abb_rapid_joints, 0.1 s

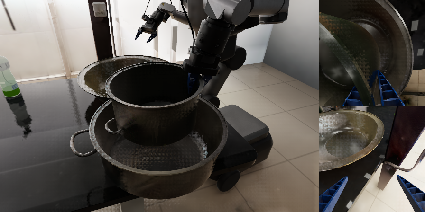R joints 34 -28 -54 -124 84 -73 37, 244 -415 196, 75 31 -59, 39 -92 2, 101. L joints -79 85 -69 -62 -69 -82 20, 447 446 263, 15 -17 -97, -94 28 -20, 20. Camera 857 947 613, -41 -73 -54, -88 48 1
T_ROB_R: MoveAbsJ [33.7,-28.0,-54.3,-123.7,84.0,-72.9,36.9], vmax, fine, tool0;
T_ROB_R: g_MoveTo 101.0;
T_ROB_L: MoveAbsJ [-79.4,84.9,-68.9,-62.1,-68.8,-82.2,20.2], vmax, fine, tool0;
T_ROB_L: g_MoveTo 19.5;

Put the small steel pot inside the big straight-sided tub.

T_ROB_L: MoveAbsJ [-75.7,82.1,-75.0,-58.9,-65.1,-74.7,23.7], vmax, fine, tool0;
T_ROB_L: g_MoveTo 0.0;
